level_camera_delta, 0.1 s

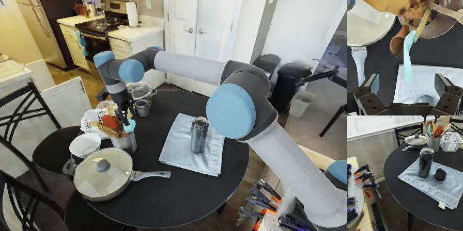R -208 541 638, 17 98 -3, 15 0 99, 75. Camera 826, -1 64 77, 100 1 0

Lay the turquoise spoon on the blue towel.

R490518503499502500498
